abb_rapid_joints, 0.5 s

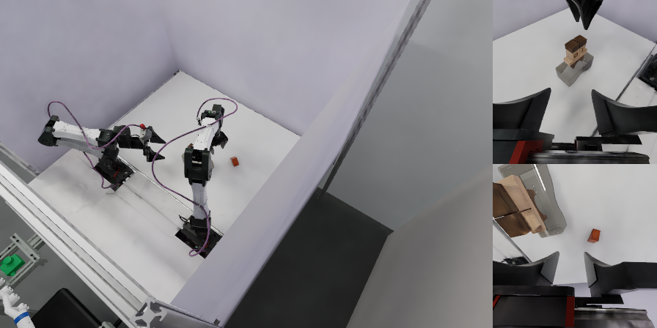R joints 27 113 104 -73 -11 -47, 340 -120 151, 3 24 -97, 97 -25 -3, 55. L joints -55 36 14 6 -7 -2, 180 89 156, 65 -71 -26, -73 -68 1, 90. Camera -210 -711 1301, 42 31 -85, 59 -81 0
T_ROB_R: MoveAbsJ [27.4,113.3,104.4,-73.0,-11.4,-46.7], vmax, fine, tool0;
T_ROB_R: g_MoveTo 54.9;
T_ROB_L: MoveAbsJ [-54.8,36.1,14.4,6.4,-7.0,-2.4], vmax, fine, tool0;
T_ROB_L: g_MoveTo 90.0;

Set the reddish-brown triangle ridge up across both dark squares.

T_ROB_R: MoveAbsJ [17.9,111.5,93.9,-56.2,-18.1,-47.5], vmax, fine, tool0;
T_ROB_R: g_MoveTo 54.4;
T_ROB_L: g_MoveTo 90.8;
